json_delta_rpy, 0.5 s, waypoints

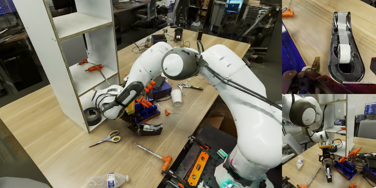R 507 -19 78, -55 -49 -68, -67 75 0, 81. Camera 99 461 855, 50 -58 -65, -75 -66 0

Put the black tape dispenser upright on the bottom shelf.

{"arm": {"position": {"x": -23.9, "y": -16.5, "z": -28.9}, "rotation": {"roll": 1.0, "pitch": -1.0, "yaw": 0.2}}}
